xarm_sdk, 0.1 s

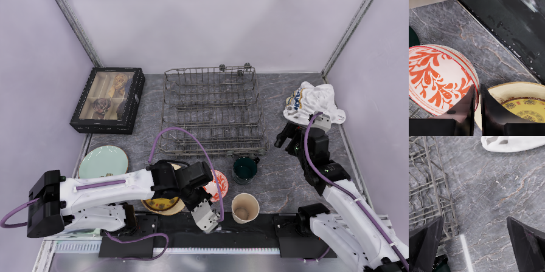R 277 -276 142, 86 -10 -50, -25 -94 -24, 85. L 84 51 95, -10 -42 -90, -62 73 -27, 5. Camera -109 15 853, 49 3 -87, 1 -100 -3
right.set_servo_cartesian([276.8, -275.5, 142.3, -154.6, -56.2, -36.6])
right.set_gripper_position(850)
left.set_servo_cartesian([83.9, 51.1, 95.0, -163.4, -19.4, -145.2])
left.set_gripper_position(47)

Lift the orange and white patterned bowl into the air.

right.set_servo_cartesian([283.0, -262.1, 146.4, -147.1, -54.0, -41.4])
left.set_servo_cartesian([90.1, 53.1, 103.6, -160.7, -22.5, -143.3])
left.set_gripper_position(0)
